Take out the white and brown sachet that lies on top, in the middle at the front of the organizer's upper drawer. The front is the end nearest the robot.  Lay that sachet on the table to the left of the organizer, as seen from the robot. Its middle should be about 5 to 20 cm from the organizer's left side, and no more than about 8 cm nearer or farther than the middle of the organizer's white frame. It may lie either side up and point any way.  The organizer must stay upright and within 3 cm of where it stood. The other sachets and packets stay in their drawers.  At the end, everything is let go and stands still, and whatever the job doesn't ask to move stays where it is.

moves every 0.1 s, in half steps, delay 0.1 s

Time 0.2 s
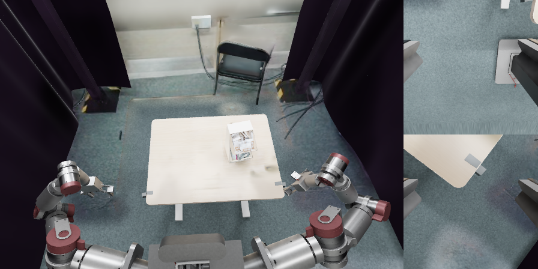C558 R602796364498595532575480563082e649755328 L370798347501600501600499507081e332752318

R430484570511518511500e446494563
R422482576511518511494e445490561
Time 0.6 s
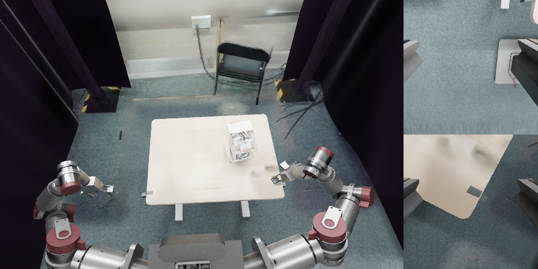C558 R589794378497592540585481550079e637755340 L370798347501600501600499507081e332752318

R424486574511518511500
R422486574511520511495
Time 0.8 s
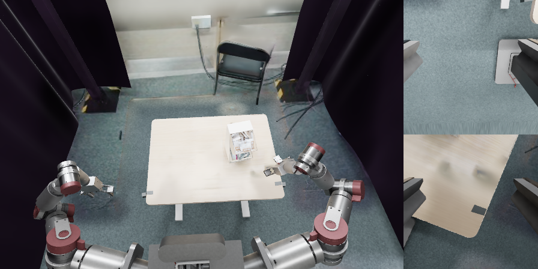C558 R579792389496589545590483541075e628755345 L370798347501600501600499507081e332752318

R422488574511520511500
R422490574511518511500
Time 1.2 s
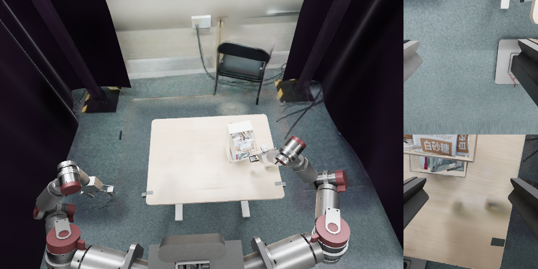C558 R564790406498584554596487524072e613756351 L370798347501600501600499507081e332752318

R439496549508514508500
R456498536506510506500
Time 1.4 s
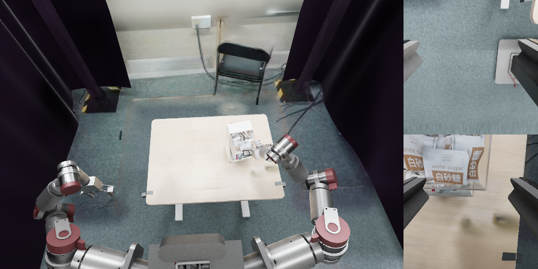C558 R558790411498583556598489518072e607757351 L370798347501600501600499507081e332752318

R469496524504506504500
R483498511e472514492
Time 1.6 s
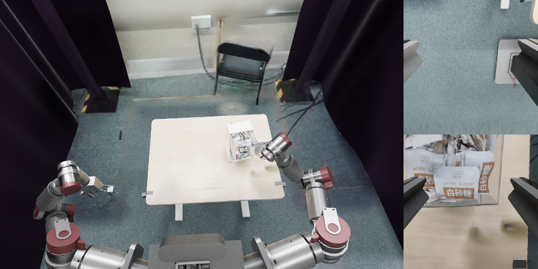C558 R555790414499582558598490516072e603758352 L370798347501600501600499507081e332752318

R494498502e482516491
R496504496
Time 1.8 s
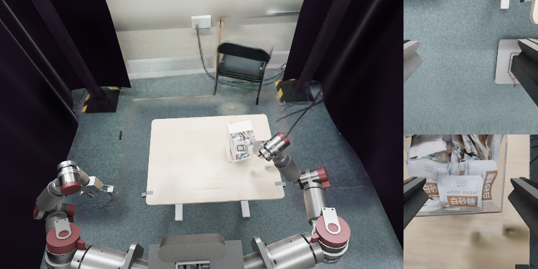C558 R554789415499581558598490516072e601758351 L370798347501600501600499507081e332752318

hold
hold
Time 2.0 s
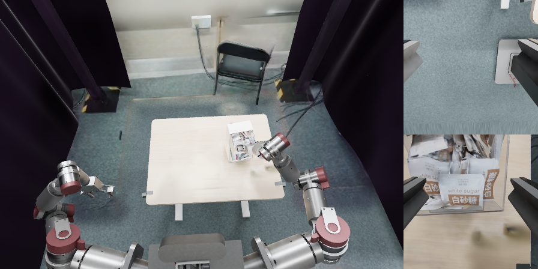C558 R554789415499581558598490516072e600759351 L370798347501600501600499507081e332752318

hold
hold
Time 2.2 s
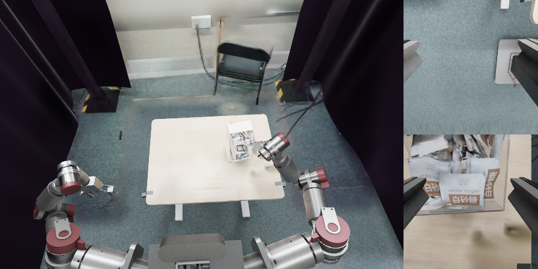C558 R554789415499581558598490516072e600759351 L370798347501600501600499507081e332752318

R498516502502500498500
R494534504502502496500
R492548506502504496500
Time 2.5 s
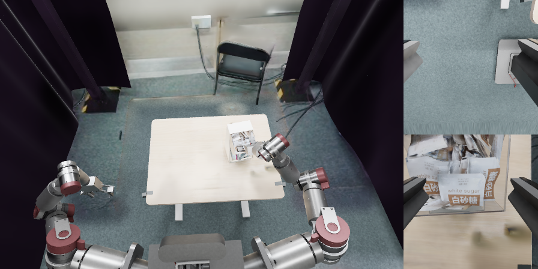C558 R553791415499581559598490515072e600760350 L370798347501600501600499507081e332752318

R492554508502504494500e478542471
R496546504e478540471
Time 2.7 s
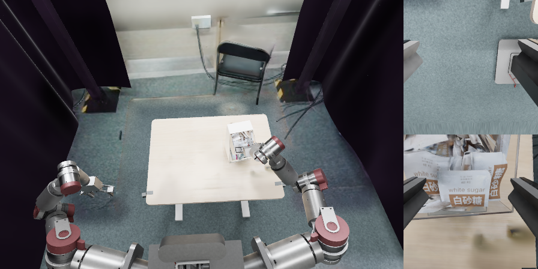C558 R553796416502580560598488513072e599763348 L370798347501600501600499507081e332752318

R496536500
R500518502
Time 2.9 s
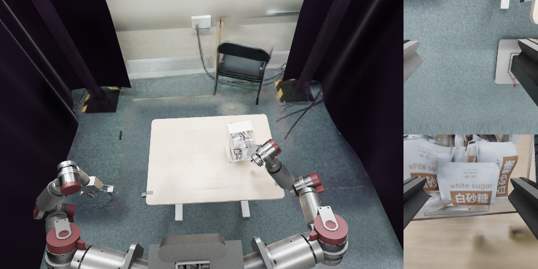C558 R552801416503580560598486513072e597767346 L370798347501600501600499507081e332752318

R500504500
hold
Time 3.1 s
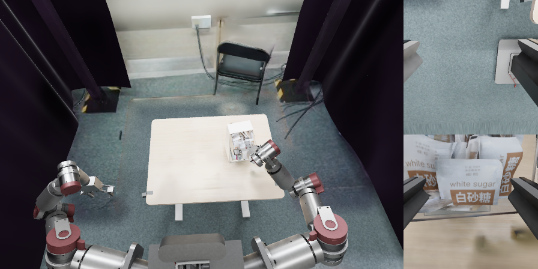C558 R552802416503580560598487513072e597767345 L370798347501600501600499507081e332752318

hold
R502508504
R502512506
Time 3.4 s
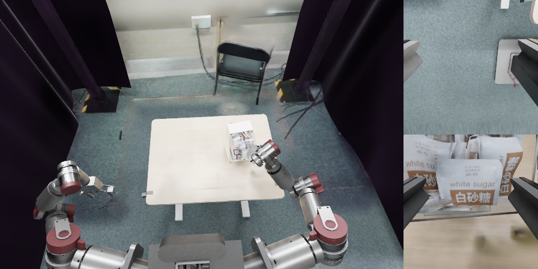C558 R552802417503580560598487513072e597767345 L370798347501600501600499507081e332752318

R502510504
R500506502
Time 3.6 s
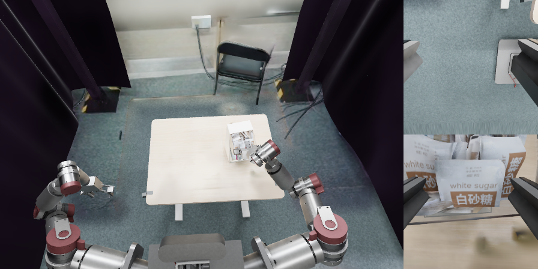C558 R552803417503580560598487513072e597768345 L370798347501600501600499507081e332752318

R500504500500500500475e491512489
R500502500500500500475e491512489
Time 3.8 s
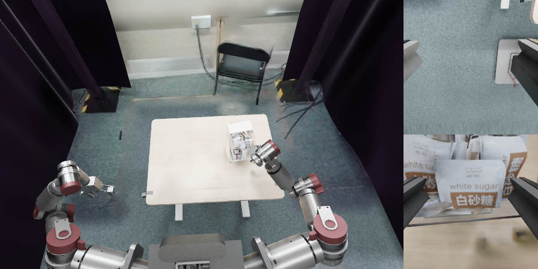C558 R553804418504580560598486513063e597769344 L370798347501600501600499507081e332752318

R498502498500500502485
R500500500500500500494
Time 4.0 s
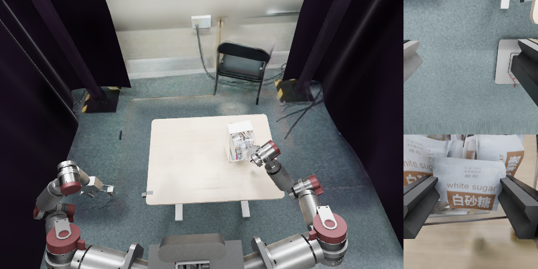C558 R552804418503580560598486513053e597769343 L370798347501600501600499507081e332752318

R500502500498500500495
R500500500500500500495
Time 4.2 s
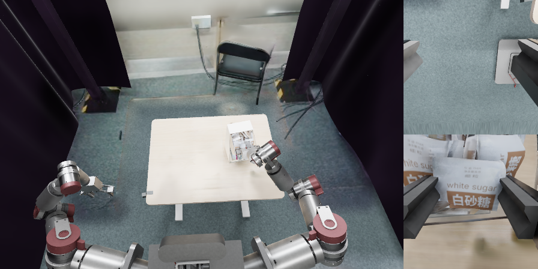C558 R552804418503580560598487513053e597769343 L370798347501600501600499507081e332752318

R500490506500500500505
R497482510
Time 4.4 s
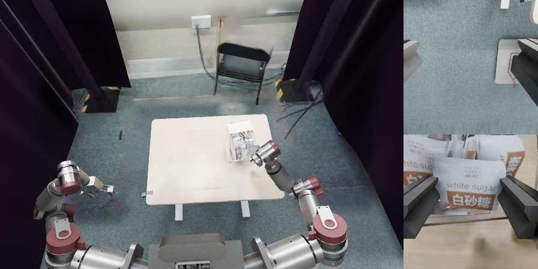C558 R552804418503580560598486513053e596769344 L370798347501600501600499507081e332752318

R495456512500496506500
R493436514499492512500e491480514
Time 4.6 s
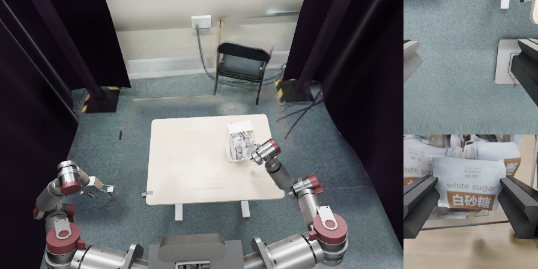C558 R552801419502581559598487514053e596768345 L370798347501600501600499507081e332752318

R495442512499494510500e487484509
R496460504498496508500
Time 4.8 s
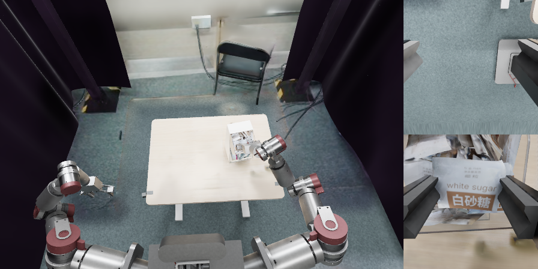C558 R551795420497581559598491517053e595766346 L370798347501600501600499507081e332752318

R498478500
R500492502
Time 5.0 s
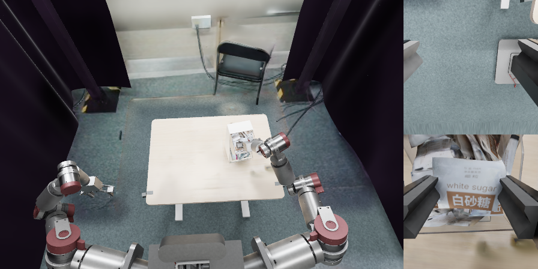C558 R551791420495581558598493518053e595764347 L370798347501600501600499507081e332752318

hold
hold
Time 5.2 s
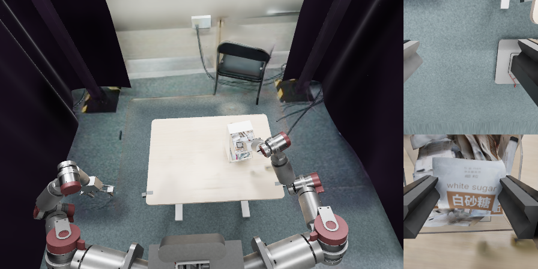C558 R551791420494581558598494518053e594764347 L370798347501600501600499507081e332752318

hold
R478500497
R458498494
R422494490
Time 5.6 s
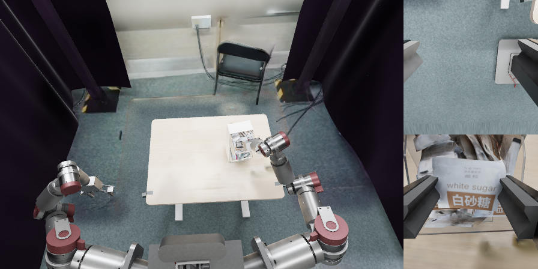C558 R547790420494581558598494518053e591763348 L370798347501600501600499507081e332752318

R394492488e404488493
R383490486502496500500e401490483
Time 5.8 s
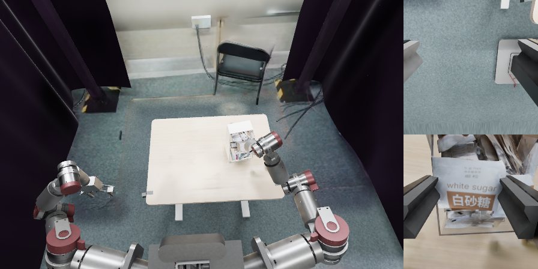C558 R540790419495581558598494517053e585762347 L370798347501600501600499507081e332752318

R381494481504492502500
R385502486504490504500
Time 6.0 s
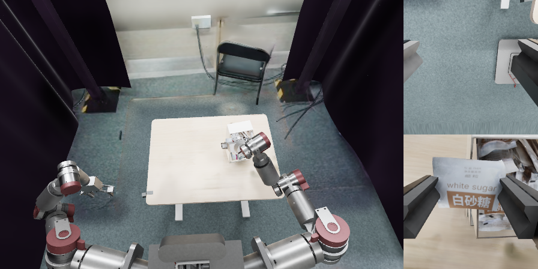C558 R528790418494581559598494519053e576761346 L370798347501600501600499507081e332752318

R387512488504490504500
R398540494506490504500e446518459
